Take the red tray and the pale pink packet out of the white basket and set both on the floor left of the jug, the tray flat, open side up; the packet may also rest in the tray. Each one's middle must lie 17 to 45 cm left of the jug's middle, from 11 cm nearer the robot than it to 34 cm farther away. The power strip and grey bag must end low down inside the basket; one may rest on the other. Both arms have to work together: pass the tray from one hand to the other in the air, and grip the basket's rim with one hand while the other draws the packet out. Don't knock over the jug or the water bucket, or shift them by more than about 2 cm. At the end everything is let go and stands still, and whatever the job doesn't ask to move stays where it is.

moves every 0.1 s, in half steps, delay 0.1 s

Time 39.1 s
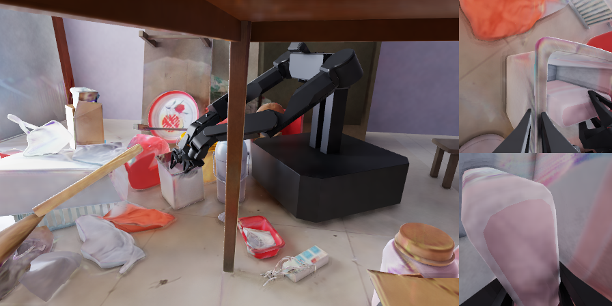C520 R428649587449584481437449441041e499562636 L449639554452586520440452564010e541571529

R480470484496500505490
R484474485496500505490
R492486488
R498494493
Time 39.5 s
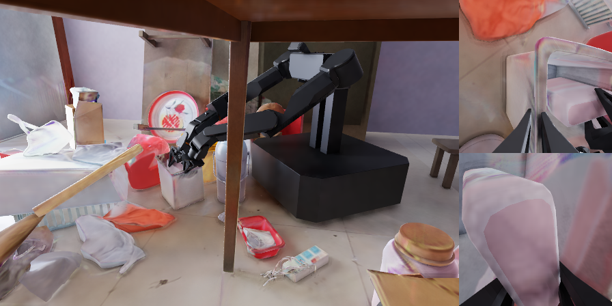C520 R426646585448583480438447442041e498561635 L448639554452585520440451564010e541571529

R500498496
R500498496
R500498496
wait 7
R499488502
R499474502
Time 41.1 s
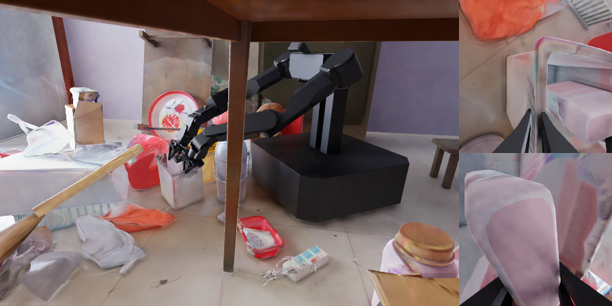C520 R426634585448584481437448443041e496557642 L448639554452585520440452564010e541571529

R497372490497496503490
R498374493
R497380497
R496384500 Le495490496
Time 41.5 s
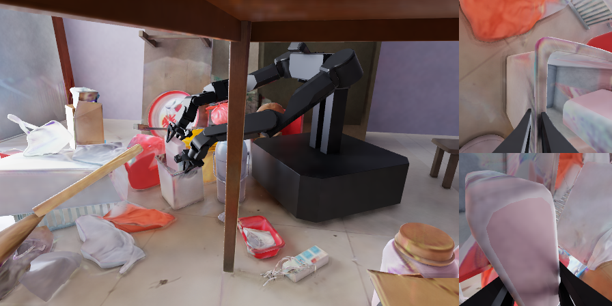C520 R426610584449583480437448442041e494548650 L448639554452585520440452564010e540570529

R497412503 Le493488495
R497436503e499488515 L500500496496504500500
R502464505e502500511 L500500496
R504478501 L501500496
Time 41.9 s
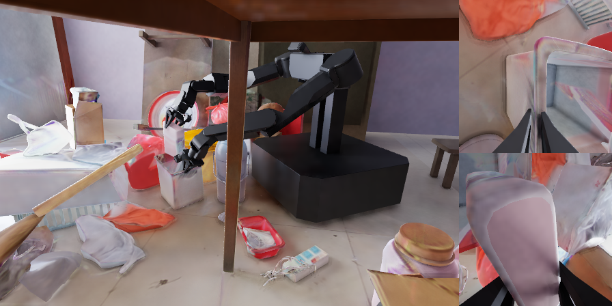C520 R426594584448583479438446443041e493542653 L448638554452585520440451563010e540569529

R509482499 L500500496500500500523
R509480499 L500498496500500500523
R508476497 L506486496500500500514
R508474495 L510470502
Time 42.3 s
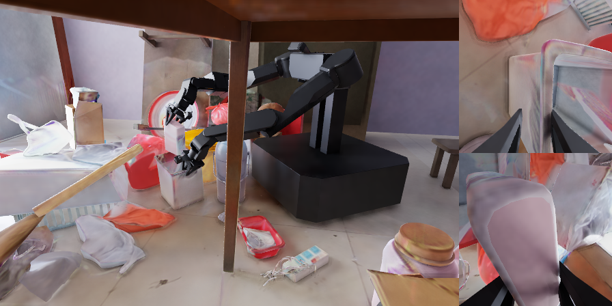C520 R427591583448583480438447443041e493543653 L449639552453586519438453563031e541570527

R511478493 L521442495500508511540
R512480492 L543434493498512516540
R516482487 L550448480494522534540
R517486483 L545462478489530547522
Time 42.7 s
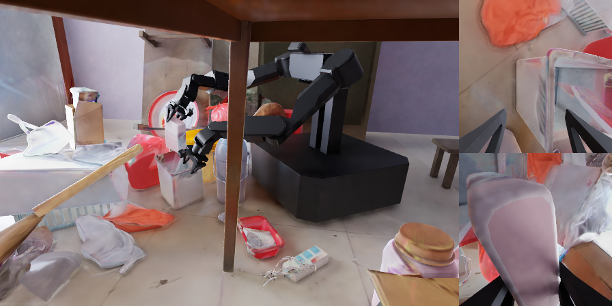C520 R429587583447583481437447443041e493542653 L454629546447583518444450566070e549575515

R519490477 L550482476487532546510
R519496477496496499490 L552492475488532544500
R521502474 L551492468486528544500
R523508472499496497490 L550494463486528542500
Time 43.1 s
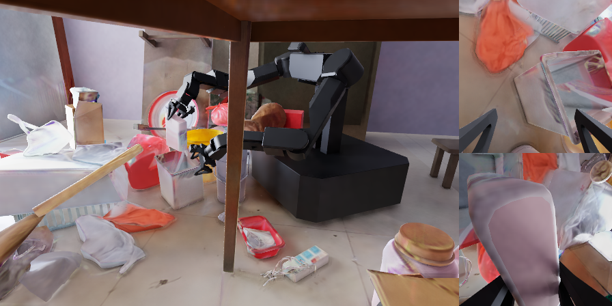C520 R431584579447582479438445443041e493543652 L462625538426563523478445581085e567582499

R533514453498494495490e499504474 L551496468487528540500
R541516436498494493490e497506463 L548498463485526539500
R539514431500494496490 L545498466485526539500
R538514427498494495490 L541500464485524539500
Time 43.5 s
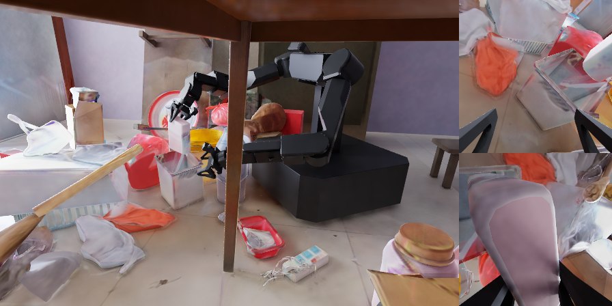C520 R437584569449583476438446443041e492544647 L470620530414538534514453587085e581582487

R535514434498496495490 L537498465486522537500
R534520438498496493490 L534496468485522535500
R534522438497496490490 L522480481484524537500
R537524437499498491490 L509464488485524539500
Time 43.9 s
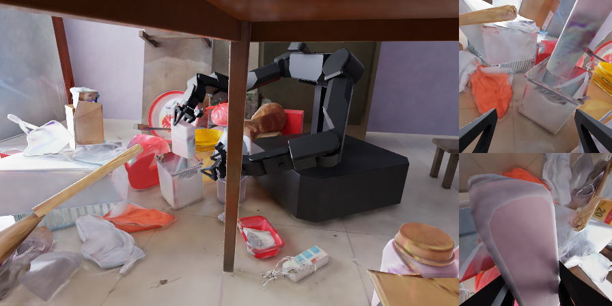C520 R443585554452583472440446441041e493545636 L477617525414515548543472586085e586578481

R528520453500498494490 L494444493485522539500e481480493
R521518467498498495490 L488440498486520537500e478480496
R507516492 L490454498494512528500
R502518505 L485466499497506518500
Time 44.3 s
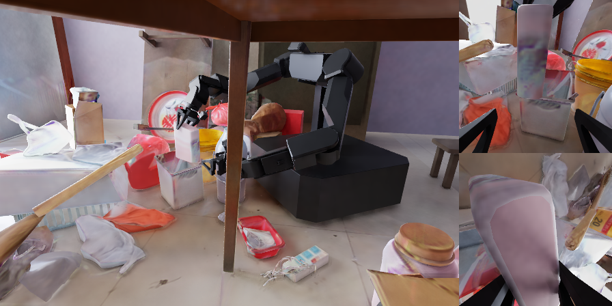C520 R448585545455584469440446441041e493546629 L479609525421499562562495579085e584575479

R502518507 L492478505499504508500
R502516507 L493490508
R502514505 L495490509
R502512505 L495488509
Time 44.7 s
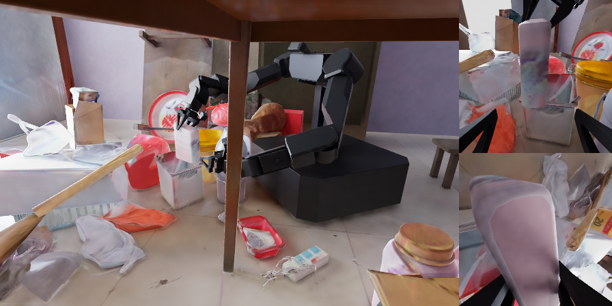C520 R448586545455584470439446441041e494547629 L479606524422496563563500578085e583574479

R500506504 L495488509
L495488509
L495490509
L496494505
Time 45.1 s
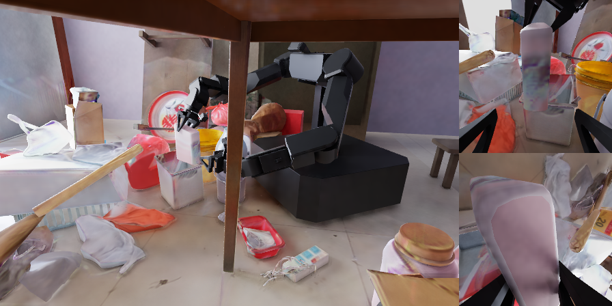C520 R449588545456585470439447441041e494547629 L478606524422496563563500578085e583573479

L497496503
L499498504
L499498504
L499498504
L499500504
L499500504
L499500504
hold
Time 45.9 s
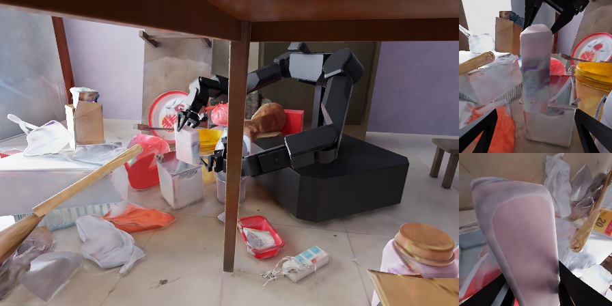C520 R449588545456585470439447441041e494547629 L478605524422496563563500578085e582573479

hold
hold
L490500509501500503500
L481500516502500505500
L458502533505502508500
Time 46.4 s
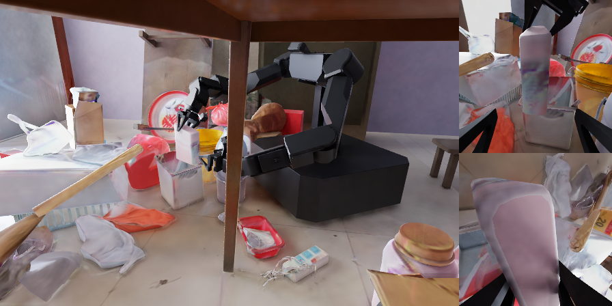C520 R449588545456585470439447441041e494547629 L477605526423494563563500577085e580574480

L442506540507502509500
L436508546505500504500
L441510544
L460510528
